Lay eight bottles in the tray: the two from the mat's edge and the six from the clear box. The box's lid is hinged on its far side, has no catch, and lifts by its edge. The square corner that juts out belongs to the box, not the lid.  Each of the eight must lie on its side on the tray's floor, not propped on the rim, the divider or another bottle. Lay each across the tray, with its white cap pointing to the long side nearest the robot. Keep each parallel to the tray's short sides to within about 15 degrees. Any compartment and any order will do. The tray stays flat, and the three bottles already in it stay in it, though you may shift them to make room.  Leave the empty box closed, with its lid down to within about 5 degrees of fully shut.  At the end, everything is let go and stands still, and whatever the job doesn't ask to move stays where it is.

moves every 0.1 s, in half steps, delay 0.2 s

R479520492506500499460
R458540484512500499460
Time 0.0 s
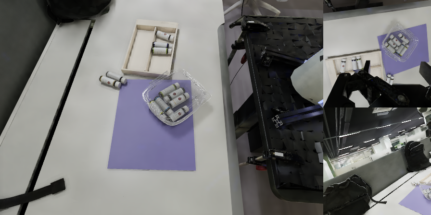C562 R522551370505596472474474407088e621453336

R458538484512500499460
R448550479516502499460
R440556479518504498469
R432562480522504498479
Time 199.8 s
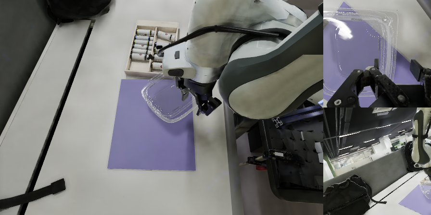C562 R521622315500600500565500424061e586464302

hold
hold
hold
hold
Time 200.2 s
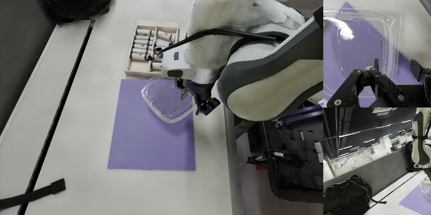C562 R520622315500600501565501424061e587464302

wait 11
R500472498496504504500
R500444498495510507500
R501412508491516511500
R507392511487520511500
R515392531481524514500
R521396550475528516500e619460808
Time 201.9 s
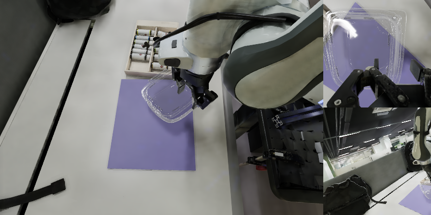C562 R516612319495600503562505422061e591460310

R513394579474532521500e640482792
R502382606472536527500e665498764
R491372623473536531500e687514724
R490372627475536530500e695526677
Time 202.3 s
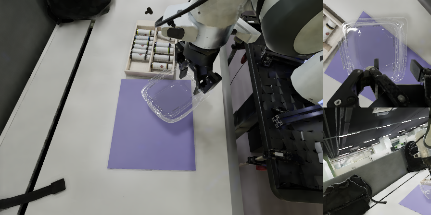C562 R517601331489599498553504415061e605455339

R495382617480532524500
R499398602484528520500
R499410597490526517500
R497418603493524515500
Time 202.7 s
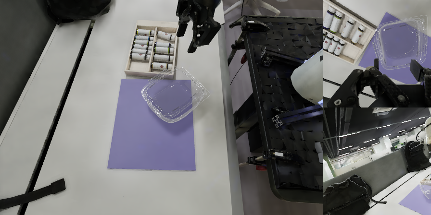C562 R513584351473596490537501407061e626458358

R501444574497516508500
R506470544500510502500
R509492515
R511506505505500493500
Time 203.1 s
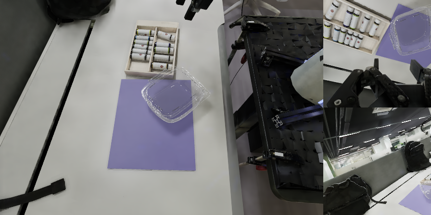C562 R512575361464593489529499404061e637461363

R512510503505498491500
R513512505505498491500
R508508503503500494500
R502504504
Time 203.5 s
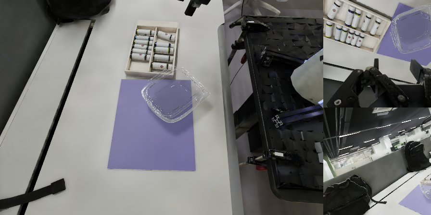C562 R513575361465593489530500405061e639462363

hold
hold
hold
hold
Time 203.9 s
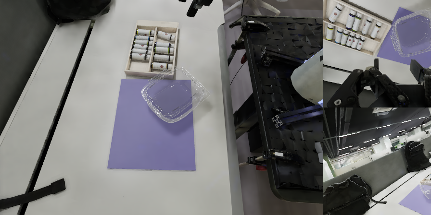C562 R514575362467594490529500404061e639462363

hold
hold
hold
hold
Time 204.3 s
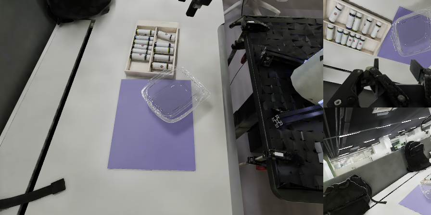C562 R513575361467594490529500404061e639462363

hold
hold
hold
hold
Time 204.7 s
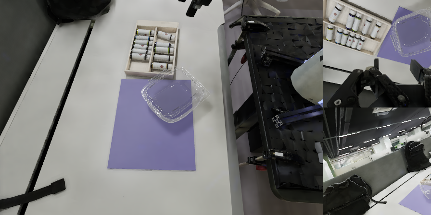C562 R513575362467594490529500404061e639462364

hold
hold
hold
hold
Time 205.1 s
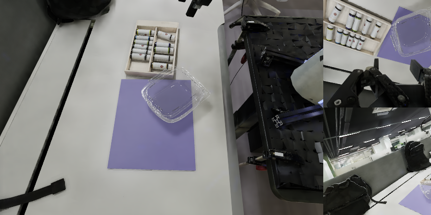C562 R513575362467594490529500404061e639462364

hold
hold
hold
hold
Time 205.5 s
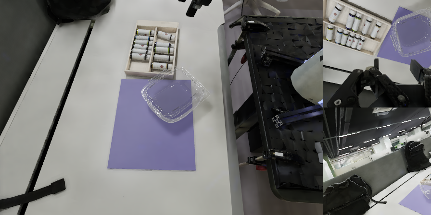C562 R513575362467594490529500404061e639462364

done
